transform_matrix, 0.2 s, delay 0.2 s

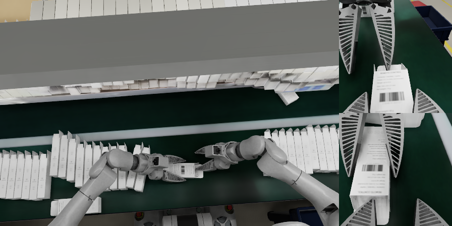R 324 -67 30, 6 57 -82, 100 -9 1, 60. L 290 7 24, -7 -76 -64, -100 9 0, 71. Camera 77 57 1313, 35 -1 -94, -7 -100 -2
right matrix: 0.063 0.996 0.061 0.324 0.816 -0.087 0.571 -0.067 0.574 0.014 -0.819 0.030; gripper: 0.060
left matrix: -0.054 -0.996 -0.070 0.290 -0.641 0.089 -0.762 0.007 0.766 0.004 -0.643 0.024; gripper: 0.071

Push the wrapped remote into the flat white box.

right matrix: 0.097 0.993 0.072 0.322 0.813 -0.121 0.569 -0.126 0.574 0.004 -0.819 0.047; gripper: 0.062
left matrix: -0.052 -0.996 -0.071 0.291 -0.640 0.088 -0.764 0.006 0.767 0.006 -0.642 0.033; gripper: 0.070
